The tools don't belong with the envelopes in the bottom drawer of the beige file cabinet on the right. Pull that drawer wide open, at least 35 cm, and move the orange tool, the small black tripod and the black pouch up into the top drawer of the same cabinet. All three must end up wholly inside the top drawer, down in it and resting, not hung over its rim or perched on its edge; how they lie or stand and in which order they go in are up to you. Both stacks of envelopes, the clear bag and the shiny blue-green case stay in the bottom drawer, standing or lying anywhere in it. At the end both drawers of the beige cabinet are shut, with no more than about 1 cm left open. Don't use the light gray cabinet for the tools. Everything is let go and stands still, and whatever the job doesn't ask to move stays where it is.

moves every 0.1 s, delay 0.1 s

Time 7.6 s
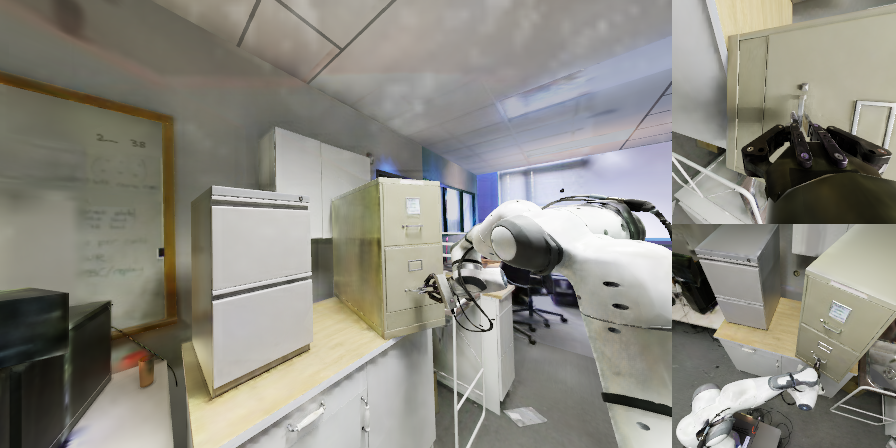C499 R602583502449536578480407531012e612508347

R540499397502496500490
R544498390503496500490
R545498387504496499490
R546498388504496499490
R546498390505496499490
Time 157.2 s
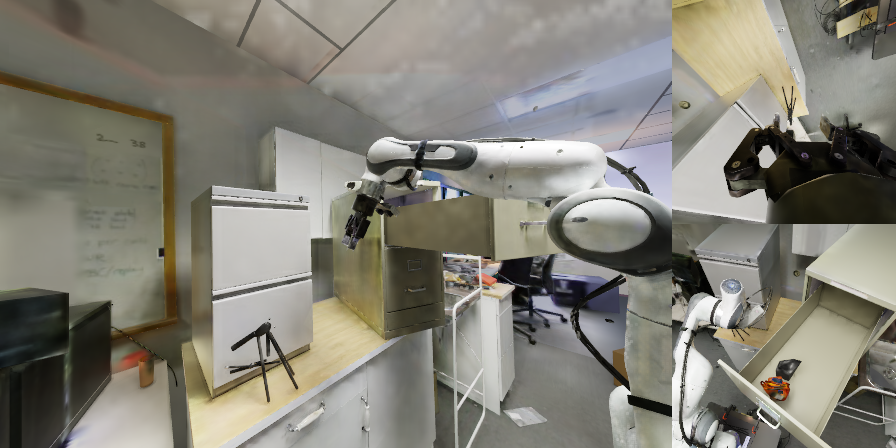C499 R506524424456590504523516404069e605505334

R430560487492494512500
R429561488492496512500
R430561489493497512500
R430561489494499512500
R431561490494500513500
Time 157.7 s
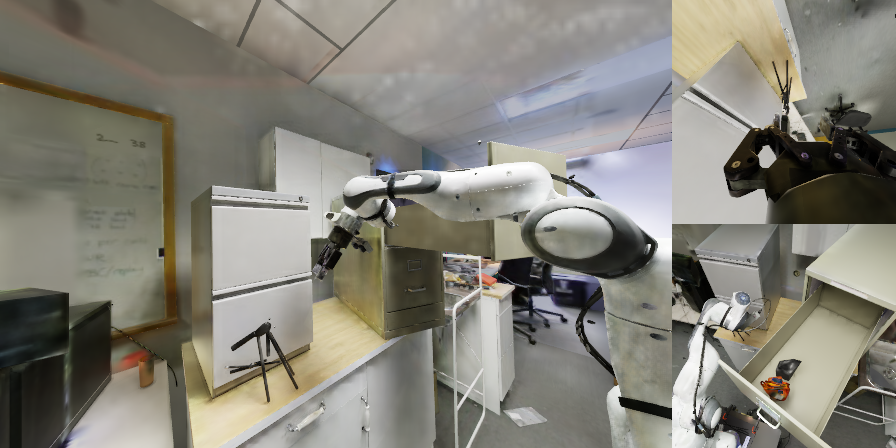C499 R480547420443581490525506403069e597507338

R438555490495501511500
R444550491496502510500
R457538493499502508500
R466528493500501506500
R479515493501500504500
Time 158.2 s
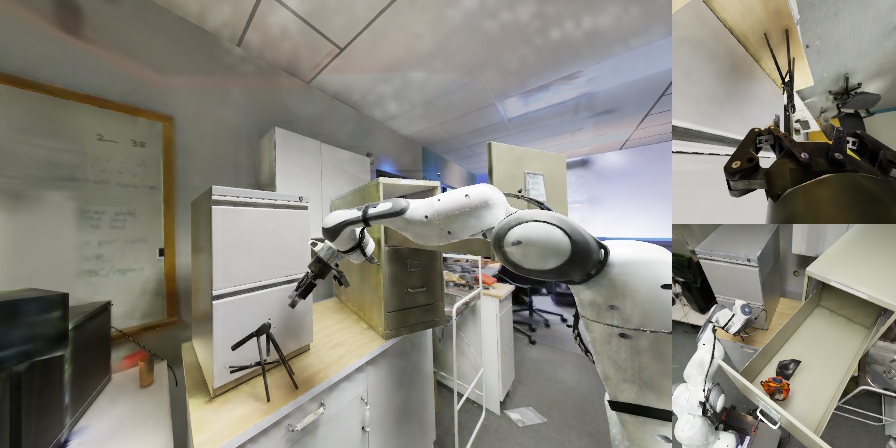C499 R459567419432572485520500402069e588511344

R488506493502499502500
R493501494503498501500
R495499493503498501500
R495499493503498501500
R495499493503498501500
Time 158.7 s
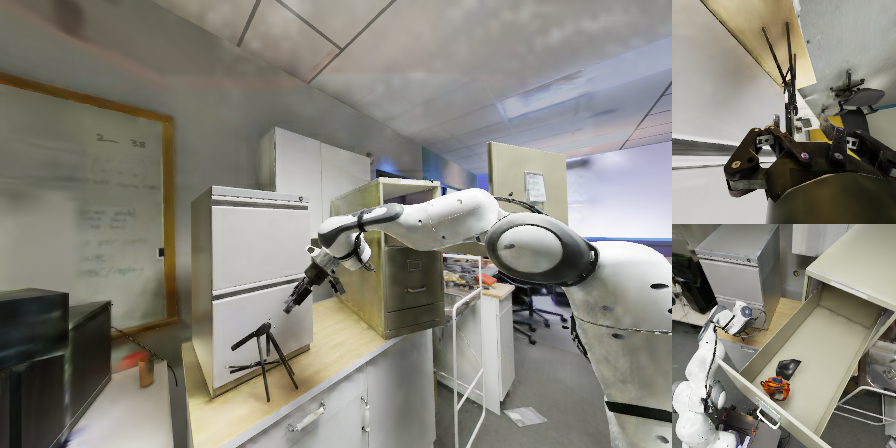C499 R456570419430570485519499402069e586512345

R496500493503498501500
R498500495
R501501497
R503501498
R504500499
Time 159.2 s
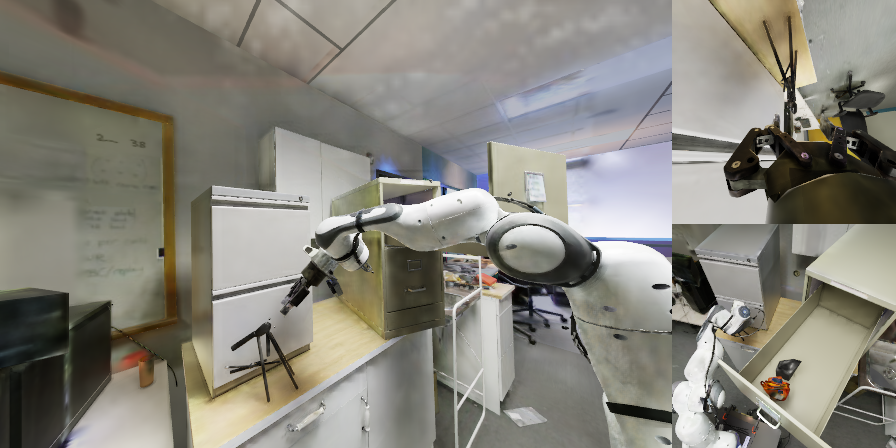C499 R454570417430570486521502402069e586512344

R503499499
R502499500
hold
hold
hold
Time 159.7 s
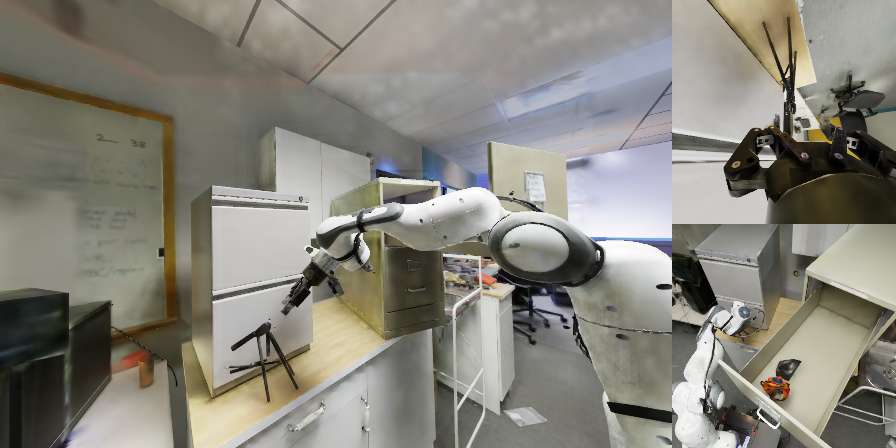C499 R455570417430570486521502402069e586511344

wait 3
R493507500
R487513501
R476524499500499499500
R466533498
R461535498
R460533499
R465525501
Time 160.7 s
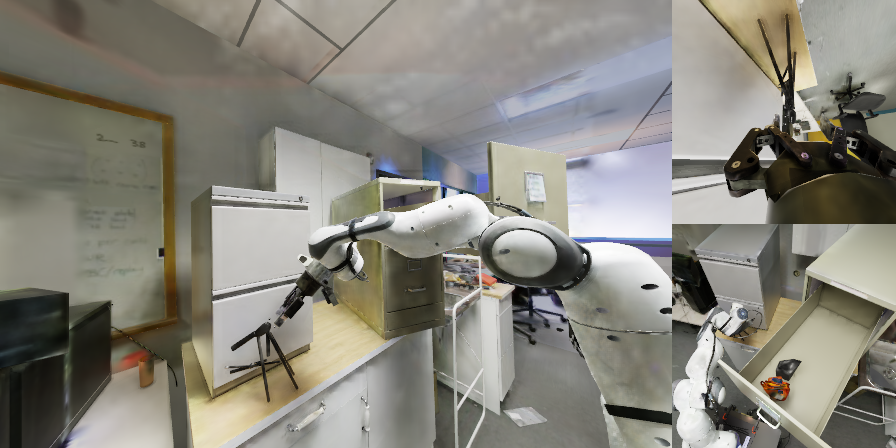C499 R449579415431571486522501402069e582514345

R470518503
R478508505
R484502505
R488499505
R489498505
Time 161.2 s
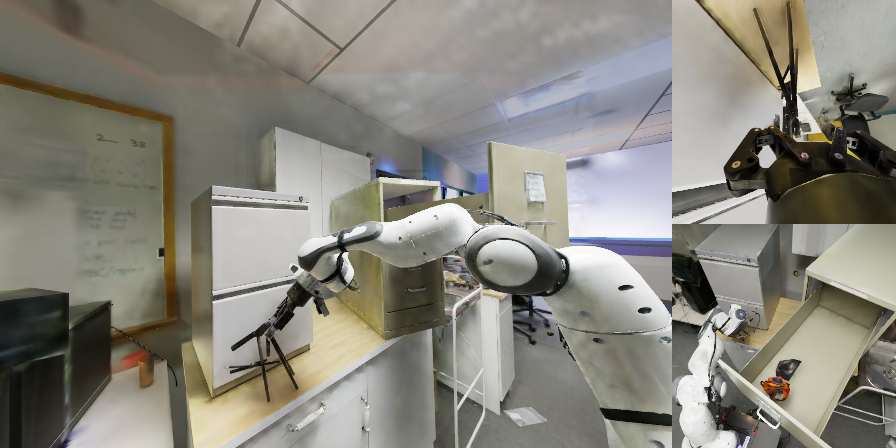C499 R443585414431571486522501402069e577517347

R490498504
R490499504
R491500504
R493501503
R496501502
